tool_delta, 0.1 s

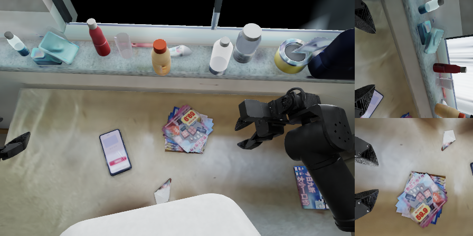R 198 775 236, -39 92 -3, -7 0 100, 44. L -446 658 236, 36 59 73, 90 -1 -44, 92. Camera 895, 0 93 36, 100 0 0

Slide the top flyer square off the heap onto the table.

R535511538509489475486
